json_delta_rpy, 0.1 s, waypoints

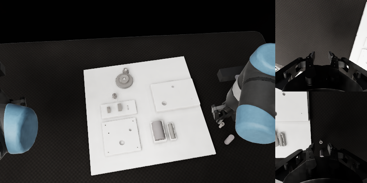R 454 -280 77, 0 0 -100, 16 -99 0, 41. L 422 331 141, 0 0 -100, 28 -96 0, 42. Camera 153 -8 760, 50 0 -87, -1 -100 0

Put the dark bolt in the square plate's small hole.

{"right": {"position": {"x": -0.7, "y": 0.2, "z": -39.8}, "rotation": {"roll": -0.4, "pitch": 0.1, "yaw": 0.7}}, "left": {"position": {"x": 0.1, "y": 0.8, "z": -0.6}, "rotation": {"roll": 0.0, "pitch": 0.0, "yaw": 0.1}}}
